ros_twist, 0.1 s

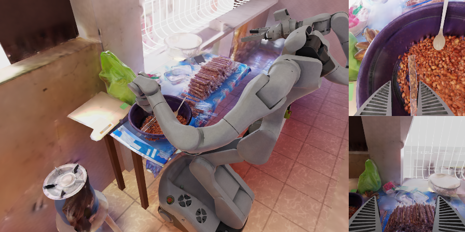R 272 -331 429, 93 -1 -36, 0 -100 1, 119. L 574 163 101, 25 -41 -88, -95 4 -30, 52. Camera -62 892 916, 41 -63 -66, -84 -55 0

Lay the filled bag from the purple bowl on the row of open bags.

right_twist: {linear: {x: 0.000, y: 0.000, z: 0.000}, angular: {x: 0.00, y: 0.00, z: 0.00}}
right_gripper: {position: 0.119}
left_twist: {linear: {x: 0.041, y: 0.000, z: 0.008}, angular: {x: 0.01, y: 0.25, z: 0.04}}
left_gripper: {position: 0.052}
